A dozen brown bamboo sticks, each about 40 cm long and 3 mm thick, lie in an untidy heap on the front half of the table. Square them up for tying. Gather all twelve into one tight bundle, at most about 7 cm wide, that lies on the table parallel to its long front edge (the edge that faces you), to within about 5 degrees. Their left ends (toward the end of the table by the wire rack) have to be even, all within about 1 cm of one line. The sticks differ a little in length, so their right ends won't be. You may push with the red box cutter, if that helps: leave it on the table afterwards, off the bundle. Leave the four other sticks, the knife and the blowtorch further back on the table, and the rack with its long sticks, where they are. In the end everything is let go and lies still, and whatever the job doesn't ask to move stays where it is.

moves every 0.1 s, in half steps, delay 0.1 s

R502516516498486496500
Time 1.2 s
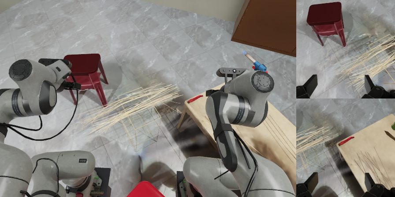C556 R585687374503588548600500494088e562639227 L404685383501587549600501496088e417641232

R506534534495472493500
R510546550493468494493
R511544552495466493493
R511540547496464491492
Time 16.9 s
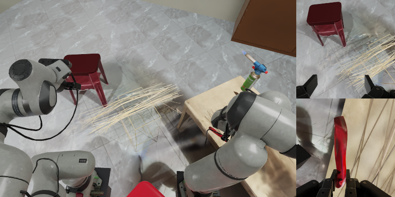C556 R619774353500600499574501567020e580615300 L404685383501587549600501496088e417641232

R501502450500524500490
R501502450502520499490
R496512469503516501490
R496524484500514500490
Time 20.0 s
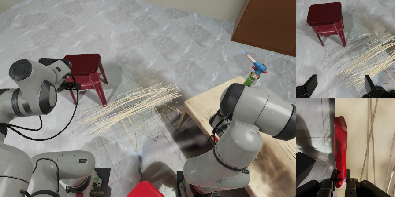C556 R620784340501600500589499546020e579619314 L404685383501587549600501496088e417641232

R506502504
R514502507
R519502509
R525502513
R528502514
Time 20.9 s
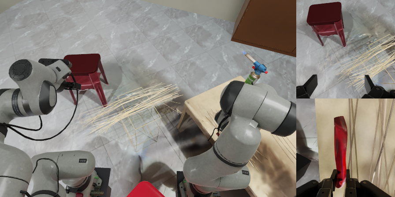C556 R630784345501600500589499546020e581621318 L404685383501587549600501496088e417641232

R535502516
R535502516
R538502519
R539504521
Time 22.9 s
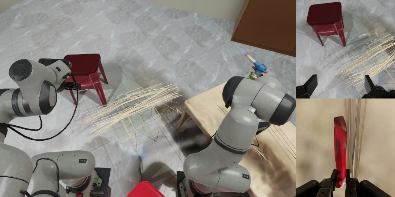C556 R657784359501600500589499546020e589630331 L404685383501587549600501496088e417641232

R500506500
R500506500
R500506500
R500506500
R500506500
R500504500
R497500497
R491496495
R489482494
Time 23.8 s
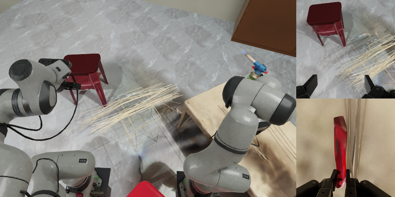C556 R657784359500600500589500546020e589629330 L404685383501587549600501496088e417641232

R489468494
R482458518501516502490
R472460538501532502490
R467474557500536500490
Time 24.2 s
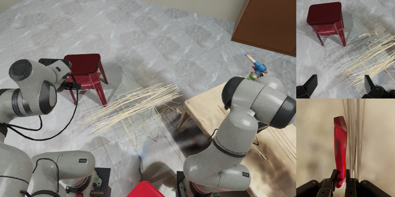C556 R653777362500600501594500535020e585626327 L404685383501587549600501496088e417641232

R466488558500538500490
R467496557498538501490
R469498561498538501490
R467500561500536500490
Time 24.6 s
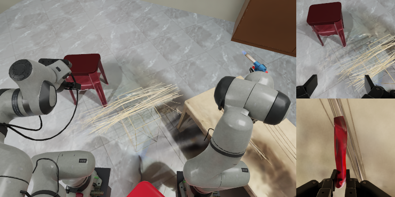C556 R646775375500600500600500506020e579626329 L404685383501587549600501496088e417641232

R468502559500536500490
R468500559500538500490
R467500561498538501490
R467500561500536500490
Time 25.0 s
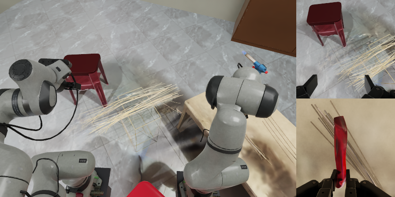C556 R638776388500600500597500478020e574629334 L404685383501587549600501496088e417641232

R468500559500536500490e484514520
R468500559500538500490e486514519
R466500560498538501490
R467502561498536501490
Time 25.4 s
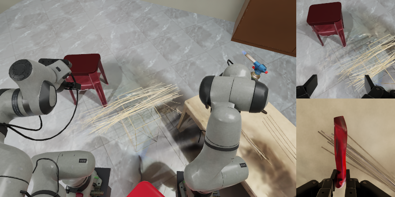C556 R632776399500600500589500454020e570632338 L404685383501587549600501496088e417641232

R466500564500536500490
R469500561500538500490
R468498559500538500490
R467500561500536500490
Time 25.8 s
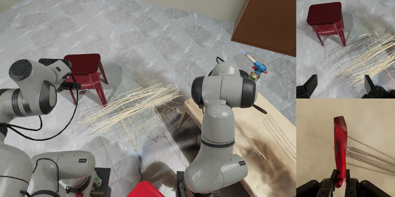C556 R624776413500600500570500428020e564637344 L404685383501587549600501496088e417641232

R467500561500536500490
R474516552498536501490
R479532543500534500490
R492536523500518500490
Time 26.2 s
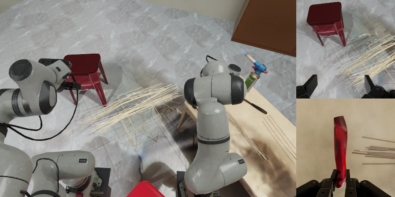C556 R618778423500600500551500414020e560642348 L404685383501587549600501496088e417641232

R497530508
R503512501
R502506504
R501502502
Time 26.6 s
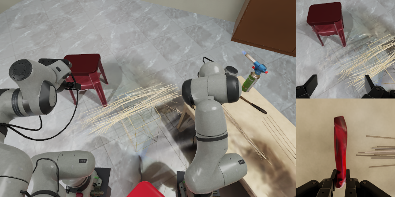C556 R618783425500600500546500411020e559646352 L404685383501587549600501496088e417641232

R503504497
R508502488
R509500481
R516498470
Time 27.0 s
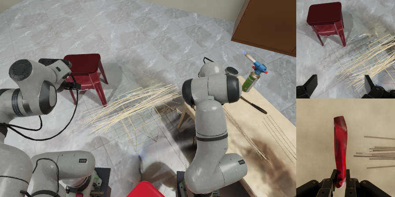C556 R619784422500600499546499411020e560645351 L404685383501587549600501496088e417641232

R520496459
R524498453e523476482
R521496457e523476482
R521498457
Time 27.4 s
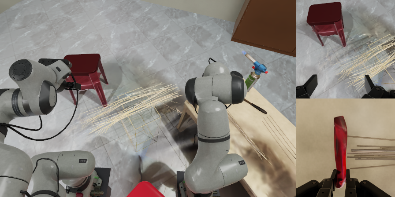C556 R624784413500600500546500411020e562642349 L404685383501587549600501496088e417641232

R521498457
R518498460
R515496468
R512498476
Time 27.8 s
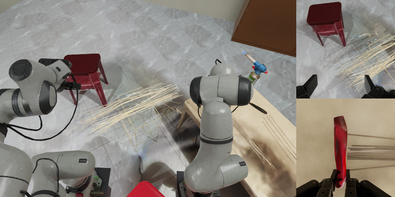C556 R628784405500600499546500411020e565639346 L404685383501587549600501496088e417641232

R507500486
R506498489
R506496489
R506498484
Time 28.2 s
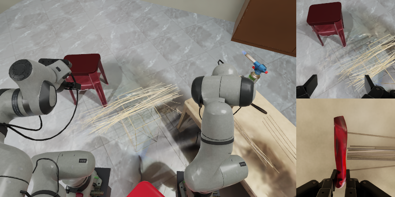C556 R630784402500600499546500411020e566638345 L404685383501587549600501496088e417641232

R505498487
R504498490
R506498489
R506498489
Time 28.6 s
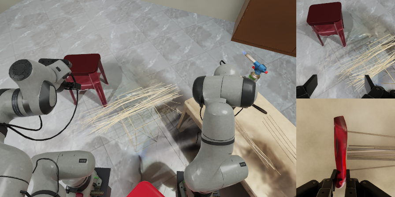C556 R631784399500600499546500411020e567637345 L404685383501587549600501496088e417641232

R502498495
hold
R499498503
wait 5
R497494503
R495490509
R495478509
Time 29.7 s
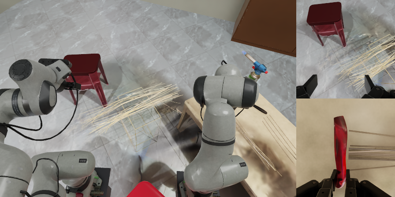C556 R631783399500600500546500411020e567637344 L404685383501587549600501496088e417641232

R496470506
R510464476
R522468448
R523478447
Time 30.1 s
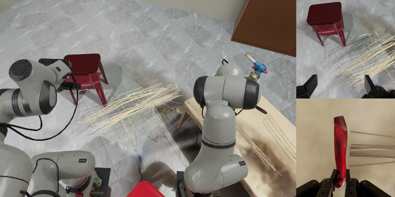C556 R633777395500600500546500411020e567633340 L404685383501587549600501496088e417641232

R522488454
R523500447
R532502430
R521498461
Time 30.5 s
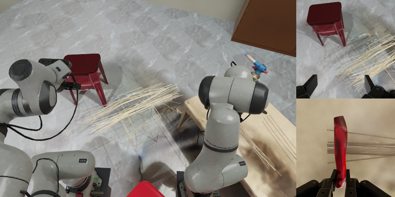C556 R639776383500600500546500411020e570629335 L404685383501587549600501496088e417641232

R518498464
R521502452
R534502430
R522496458
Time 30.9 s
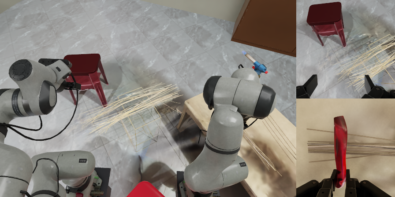C556 R644776373500600500546500411020e573627332 L404685383501587549600501496088e417641232

R518498464
R522502454
R534502430
R522498458e523490477
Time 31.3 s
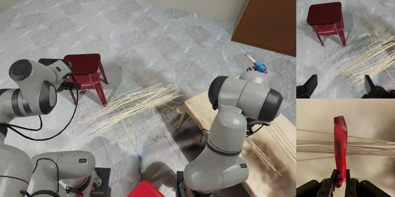C556 R648776364500600500546500411020e576626329 L404685383501587549600501496088e417641232

R516498465
R522502454
R532502432
R522498460
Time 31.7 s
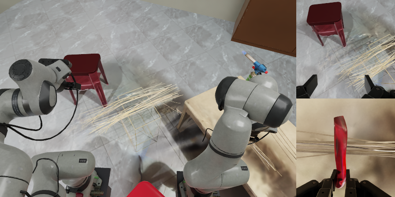C556 R652776354500600500546500411020e580624325 L404685383501587549600501496088e417641232

R518498464
R521502452
R534502430
R522500458
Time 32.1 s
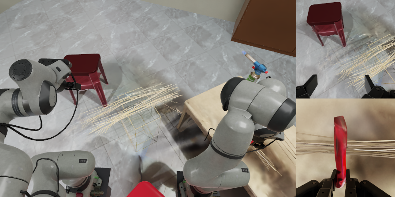C556 R659776341500600500546500411020e584624323 L404685383501587549600501496088e417641232

R517500467
R522502454
R534502430
R524500458
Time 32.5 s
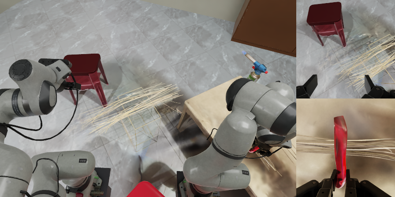C556 R664776331500600500546500411020e587623321 L404685383501587549600501496088e417641232

R517500469
R524502458
R535502429
R525500455
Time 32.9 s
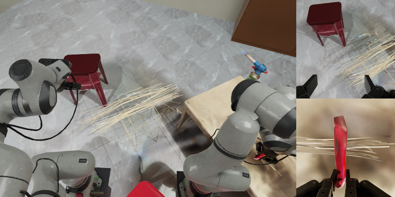C556 R667776323500600500546500411020e590624319 L404685383501587549600501496088e417641232

R519500468
R524504458
R534504432
R524500458
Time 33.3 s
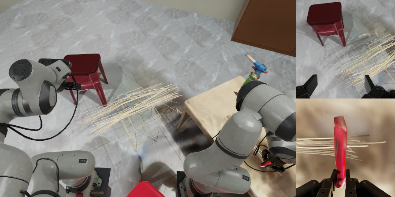C556 R673776310500600500546500411020e595625318 L404685383501587549600501496088e417641232

R521500467
R525504457
R534504432
R522502458e524506486
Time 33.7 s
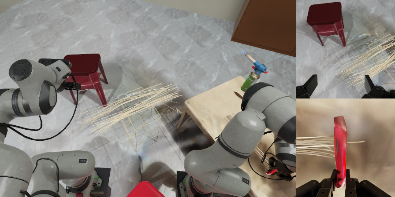C556 R678776299500600500546500411020e599626317 L404685383501587549600501496088e417641232

R521502467e521506487
R525504455
R534502432
R522502458
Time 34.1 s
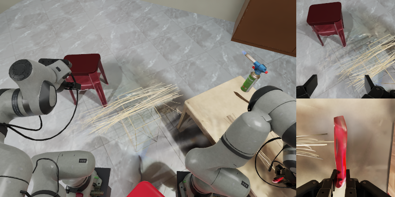C556 R683776289500600500546500411020e605628315 L404685383501587549600501496088e417641232

R518518475
R518536471
R516542470
R509532490
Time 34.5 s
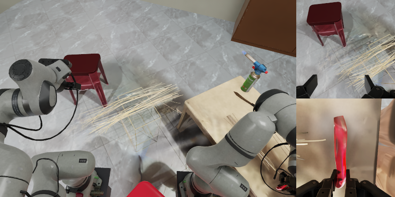C556 R686782282499600500546500411020e610632315 L404685383501587549600501496088e417641232

R505514511
R503508503
R500504500
R498504505
